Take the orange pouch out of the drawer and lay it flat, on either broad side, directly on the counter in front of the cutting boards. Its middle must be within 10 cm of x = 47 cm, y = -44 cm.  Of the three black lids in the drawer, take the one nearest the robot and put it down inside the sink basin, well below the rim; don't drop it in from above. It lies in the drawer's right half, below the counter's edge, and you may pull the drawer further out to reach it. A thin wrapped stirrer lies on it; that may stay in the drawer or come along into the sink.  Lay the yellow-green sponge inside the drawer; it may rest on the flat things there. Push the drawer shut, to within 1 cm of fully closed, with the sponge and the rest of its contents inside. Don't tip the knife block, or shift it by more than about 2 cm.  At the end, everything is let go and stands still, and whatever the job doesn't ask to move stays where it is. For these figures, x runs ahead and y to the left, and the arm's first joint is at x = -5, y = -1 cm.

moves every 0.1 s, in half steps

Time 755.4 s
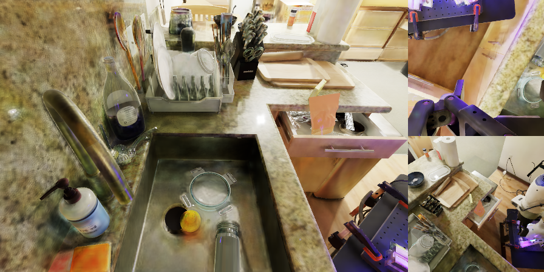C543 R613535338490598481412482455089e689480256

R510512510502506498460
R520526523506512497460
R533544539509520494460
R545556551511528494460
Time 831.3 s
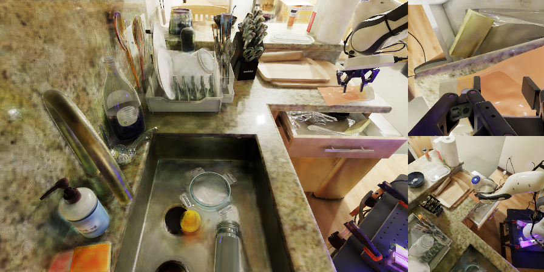C543 R665607437530595499412528538054e655485335

R555506416519528537500
R556510422519528539500
R556514426519528539500
R555522432519526541500
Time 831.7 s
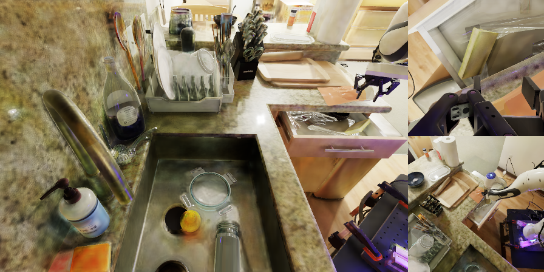C543 R674611427512599505416507554054e662479327

R555530440521526541500
R549542451523526539500
R540548463522526537500
R523536478517518526500
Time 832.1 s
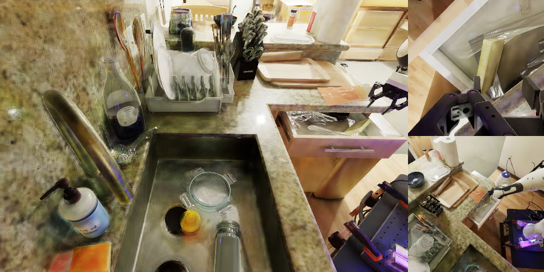C543 R683618419494599515427485567054e667478324

R515536491514514522500
R509536503514512520500
R508540509514510520500
R510540510511508518500
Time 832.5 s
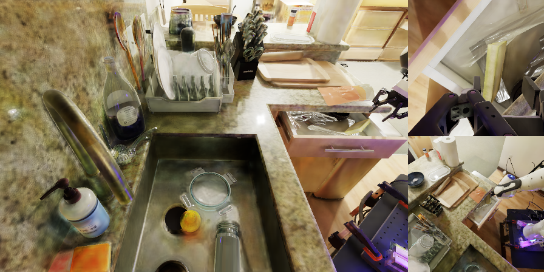C543 R685623416485596522435474571054e670479325

R506530513508504513500
R503524518508504511500
R500518522508504509500
R498518527508502509500
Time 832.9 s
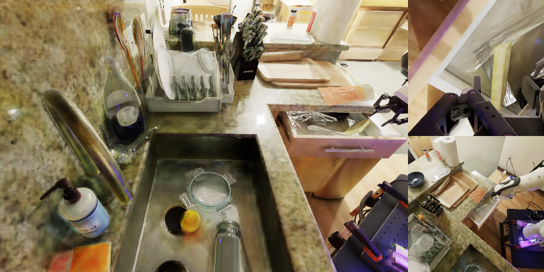C543 R686627414482595525439470573054e672480328

R498518527508502509500
R501520528508502511500
R501520530510504510500
R503516532508502509500
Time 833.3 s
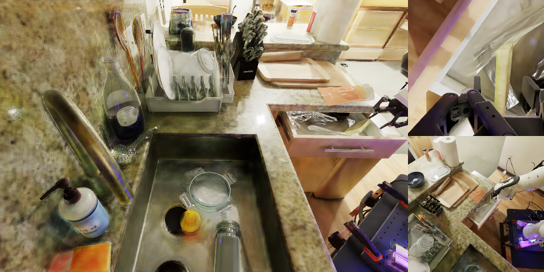C543 R686630414480594527442467574054e674481329

R501512532507500507500
R499506533507498505500
R495502531507498505500
R495500531507498503500
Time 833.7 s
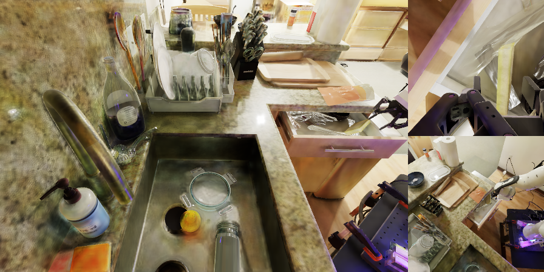C543 R686631414479594527443465574054e675482331

R497500531505498503500
R498500527
R501502516
R499502508
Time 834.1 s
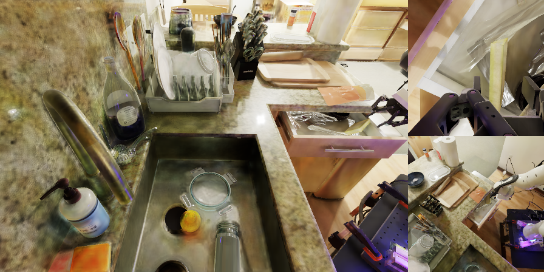C543 R686631418478593529443464573054e675483332

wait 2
R495498497
R495498497
R497498496
R497498496
R497498496
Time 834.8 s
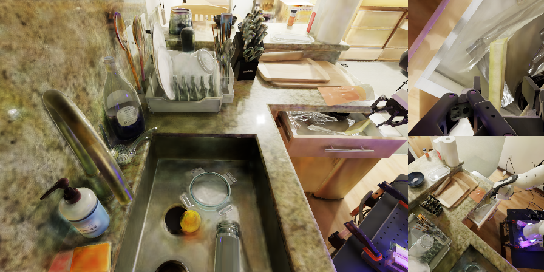C543 R686631418478593529442463573054e676484332

R497498496
R499496496
R500496498
R502496498
R502496498
R502496498
R502496498
R502496498
R502498498
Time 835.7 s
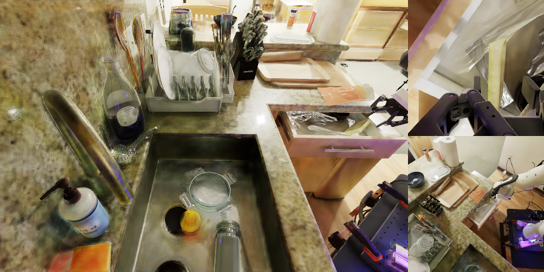C543 R686631418477593529443463573054e676484332

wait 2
R499500496
R499500496
R496514501
R491528506
R488542512
R485554517
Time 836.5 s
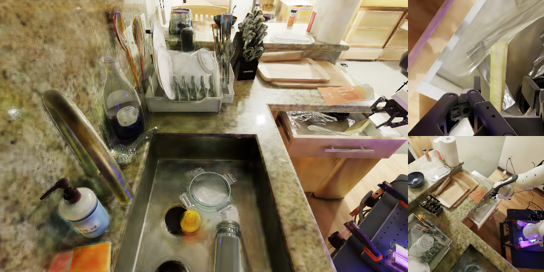C543 R685633417476593528443463573054e676484333

R489548520
R494548527
R499546531
R499544533503502495500
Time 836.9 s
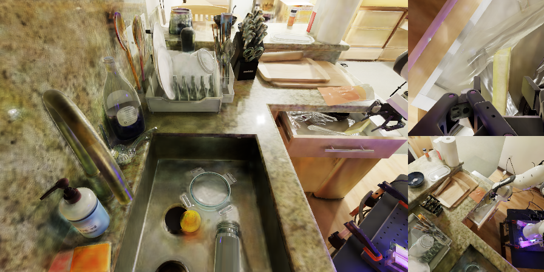C543 R683637418475593528443463573054e677487336

R501540530503502495500
R501538528
R502536526
R502536526
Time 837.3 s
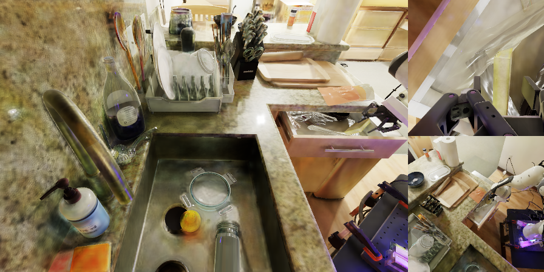C543 R682640419476593528443463573054e677489339

R502536526
R502534524
R504530522
R505524519
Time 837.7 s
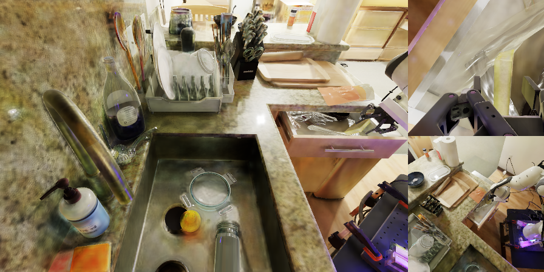C543 R682643420476593528443463573054e678491341

R507520519
R507518519
R507516519
R505516517
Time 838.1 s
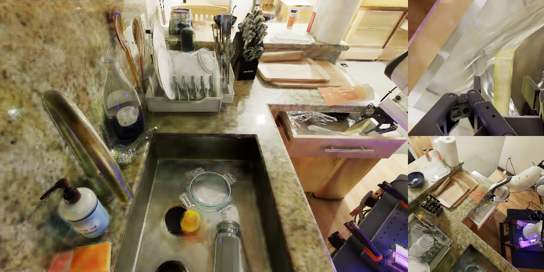C543 R682643421476593528443463573054e678491342

R504516513
R504514510
R503508506
hold
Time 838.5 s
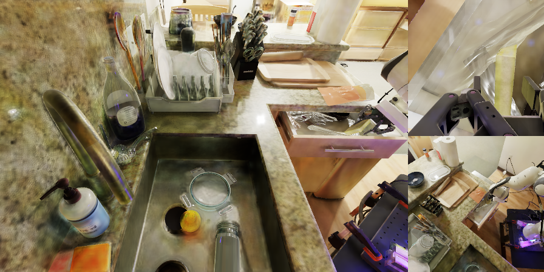C543 R683645422477593529443463573054e679493344

hold
R498494498
R498494498
R497496496
R499496496
R499496496
R499496496
R499496496
R499496496
R499496496
R499496496
R499496496
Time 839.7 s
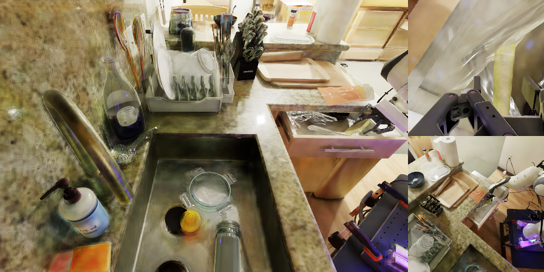C543 R683645423477593529443463573054e679493344

R499498496
R499500494
R499500496
R499500496500500500460
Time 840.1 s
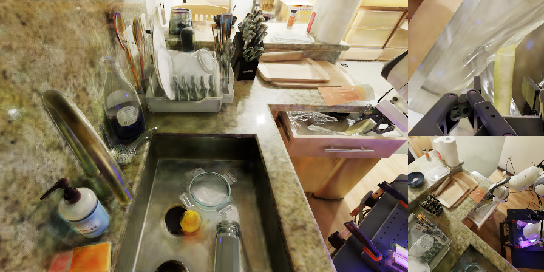C543 R683645422478593529443463573052e679493343

R500500498500500500460
R500500500500500500460
R500500502500500500461
R500500502500500500471
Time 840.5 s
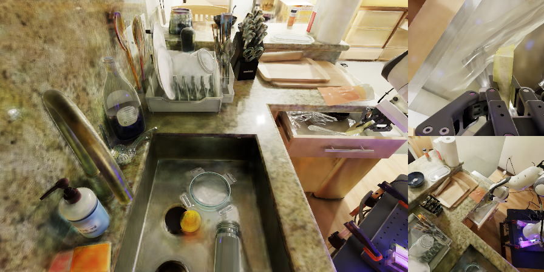C543 R683645422478593529443463573015e679493343

R500500500500500500482
R500502500500500500490
R500502500500500500490
R500502500500500500490
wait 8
R496500499501490504490
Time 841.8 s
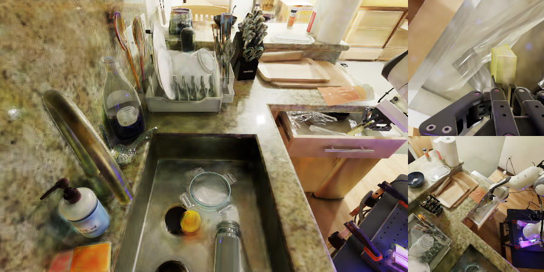C543 R683645422478593529443463573011e679493343

R491496497503482506490
R487492494506470511490
R485486492507462517490
R483482493509458519490
